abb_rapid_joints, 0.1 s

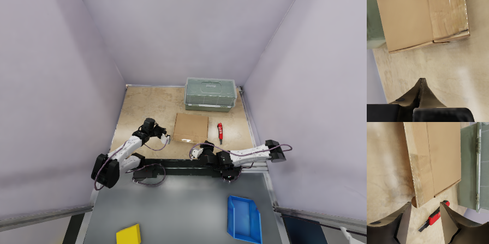R joints 92 48 19 -26 53 -14, 127 -141 101, 76 39 -52, 62 -20 76, 50. L joints -23 59 26 -12 30 86, 243 141 104, 36 -69 -63, -70 24 -67, 0. Camera -160 20 978, 47 -1 -88, 0 -100 2
T_ROB_R: MoveAbsJ [92.2,48.0,19.0,-25.5,52.6,-14.5], vmax, fine, tool0;
T_ROB_R: g_MoveTo 49.7;
T_ROB_L: MoveAbsJ [-23.5,58.6,25.8,-11.7,29.6,85.7], vmax, fine, tool0;
T_ROB_L: g_MoveTo 0.0;

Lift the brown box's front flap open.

T_ROB_R: MoveAbsJ [98.1,58.4,12.0,5.7,59.3,-31.3], vmax, fine, tool0;
T_ROB_R: g_MoveTo 48.9;
